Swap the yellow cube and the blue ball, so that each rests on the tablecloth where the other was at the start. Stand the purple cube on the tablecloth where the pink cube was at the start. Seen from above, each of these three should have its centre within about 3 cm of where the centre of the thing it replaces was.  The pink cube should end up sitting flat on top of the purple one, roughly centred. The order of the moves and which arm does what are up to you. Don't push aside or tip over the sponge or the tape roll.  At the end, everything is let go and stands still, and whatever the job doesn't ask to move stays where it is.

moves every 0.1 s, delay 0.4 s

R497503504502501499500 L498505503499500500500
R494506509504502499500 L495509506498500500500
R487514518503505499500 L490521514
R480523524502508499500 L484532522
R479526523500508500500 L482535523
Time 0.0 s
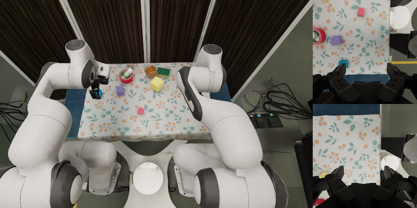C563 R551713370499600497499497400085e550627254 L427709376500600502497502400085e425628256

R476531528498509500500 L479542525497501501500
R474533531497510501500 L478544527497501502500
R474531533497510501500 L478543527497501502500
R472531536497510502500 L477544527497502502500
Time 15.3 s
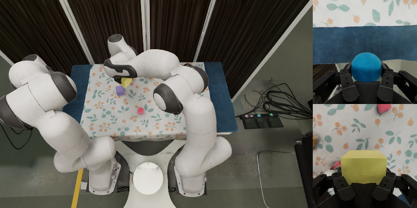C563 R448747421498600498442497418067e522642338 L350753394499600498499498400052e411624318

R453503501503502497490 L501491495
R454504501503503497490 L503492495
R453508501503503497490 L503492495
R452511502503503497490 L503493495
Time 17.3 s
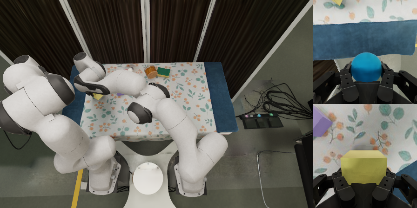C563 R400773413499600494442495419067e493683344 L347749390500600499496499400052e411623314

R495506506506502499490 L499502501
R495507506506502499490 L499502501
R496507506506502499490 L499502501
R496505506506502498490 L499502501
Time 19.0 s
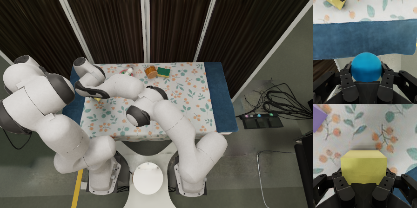C563 R398780414500600500440500420067e491688343 L346749391500600499496499400052e411623314

hold
R500500499500500500518
R500500499500500500518
R500500499500500500518
R500500498500500500512
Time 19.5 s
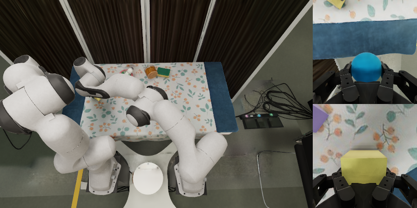C563 R398780415500600500440500420067e491688343 L346749391500600499497499400052e411623314

hold
hold
R501500498
R501500498
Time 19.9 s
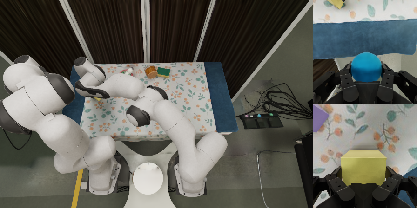C563 R398780415500600500440500420085e491688343 L346749391500600499497499400052e411623314

R501500498
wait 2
R501492499
R501485500
R501470500
R502458499
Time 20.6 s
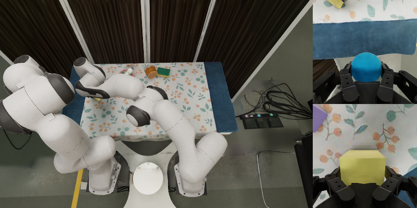C563 R398780415500600500440500420085e491688343 L346749391500600499497499400052e411623314

R504459498
R508457496498499499477 L506501502
R511458495498499499477 L513502503501501500490
R525466492497498499478 L526503506501503500490
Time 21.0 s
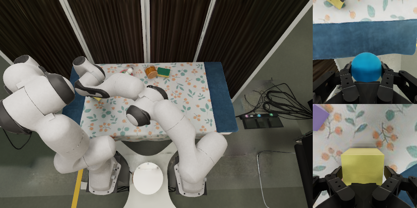C563 R397775415499600502440501420085e491686343 L346749391500600499497499400052e411623314

R538473490497498498493 L537505508500505500490
R543481488497497498500 L540506507501506500490
R549486487497496499500 L544505506501506501490
R552490486498495500500 L545504505502506501490
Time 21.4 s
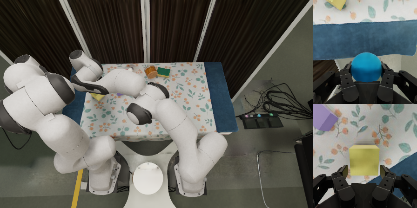C563 R398764416499600503440501420065e493679343 L348749392500600499496499400052e411623315

R552493485498494500500 L545502504502506502490
R554494484498494500500 L547500504502507502490
R555495484497494501500 L548498503503508502490
R553495485498495501500 L547496502503508502490
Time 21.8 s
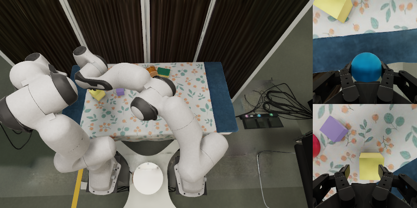C563 R408758415501600502440502420061e499666342 L359752396502600498491498400052e413623316

R552495486498495502500 L547496501503508502490
R552496486497495502500 L547496501503508502490
R550496486497495502500 L545496501503507502490
R550496487497496502500 L545497502503507502490
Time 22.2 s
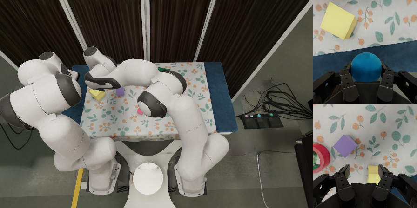C563 R422758413502600502444503418061e508653340 L372755400502600497485498401052e415623317

R549496488498496502500 L545497502503508502490
R547496488498496503500 L544497502503508502490
R548497489498496503500 L545497502503508502490
R549497489498496503500 L545497503503507502490
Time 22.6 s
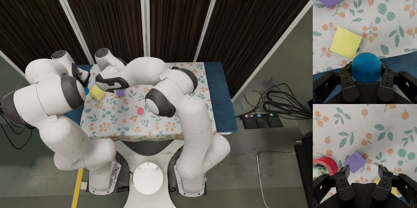C563 R438758411502600502447503415061e515644337 L386756404502600497478498402052e418623316

R547497490498496503500 L543498503503507502490
R547497491499496503500 L543498504503507502490
R547496492499496503500 L543500504503508502490
R546496492499496503500 L541501505502508502490
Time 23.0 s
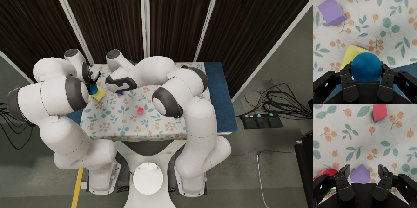C563 R452759409502600501449502414061e522638333 L400756407502600497471498404052e421623317

R547496492499496502500 L541502506502508502490
R548497493499496502500 L541503509502508502490
R547497494499497503500 L540504511502507502490
R547497495499497503500 L541505514502507502490
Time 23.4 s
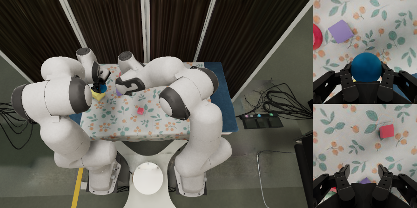C563 R466759406502600501452502412061e528633329 L414756410502600498465499406052e423623317

R548497495500497503500 L542507515502508502490
R546496496500497503500 L540507515502508502490
R547496495500497503500 L541507516502508503490
R547496495500496503500 L541507516502508503490
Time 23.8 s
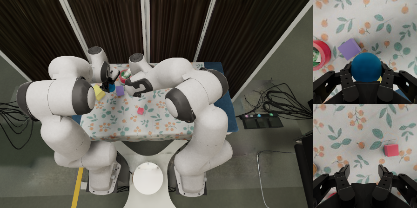C563 R480760404503600500455501410061e533629325 L428756411502600498459499409052e426623319

R546496496500496503500 L539507516502508503490
R546496496500496503500 L539507516502508503490
R547496497500497503500 L539507516502508503490
R545496497500497503500 L538506516502508503490
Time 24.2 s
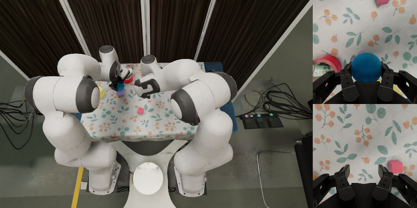C563 R495761402502600500458501409061e538626321 L442758415503600498453499412052e429625322

R546496497500497502500 L538507517502508503490
R547496497501497502500 L539507517502509503490
R545496498501497503500 L538507516502509504490
R546495498501497503500 L539507516502509504490
